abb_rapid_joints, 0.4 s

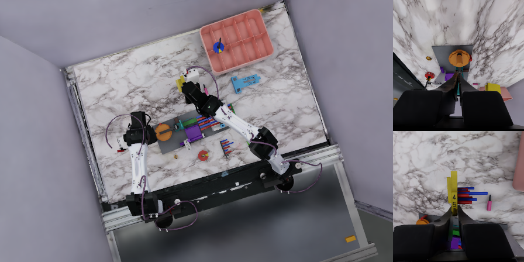R joints 36 129 110 -27 11 30, 483 23 107, 65 25 -72, 11 -97 -24, 10. L joints -10 103 87 -74 -2 -104, 333 224 126, 1 5 -100, 100 7 1, 0. Camera 228 49 1462, 5 -1 -100, -29 -96 0
T_ROB_R: MoveAbsJ [35.6,128.9,109.9,-27.0,10.8,29.5], vmax, fine, tool0;
T_ROB_R: g_MoveTo 9.8;
T_ROB_L: MoveAbsJ [-9.7,102.6,86.9,-73.9,-2.1,-103.9], vmax, fine, tool0;
T_ROB_L: g_MoveTo 0.0;

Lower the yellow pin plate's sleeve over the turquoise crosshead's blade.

T_ROB_R: MoveAbsJ [44.4,115.2,74.8,23.6,18.9,-4.4], vmax, fine, tool0;
T_ROB_R: g_MoveTo 0.0;
T_ROB_L: MoveAbsJ [-14.4,103.9,99.1,-77.0,3.8,-85.8], vmax, fine, tool0;
T_ROB_L: g_MoveTo 42.1;
